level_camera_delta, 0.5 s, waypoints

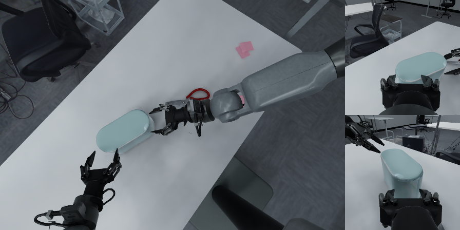R -84 674 115, -82 57 -9, -11 0 99, 75. L -233 607 0, -7 64 76, 99 -2 11, 79. Camera 755, 0 98 21, 100 0 0

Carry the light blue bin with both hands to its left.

R495500497500500500499 L476557487510539501501
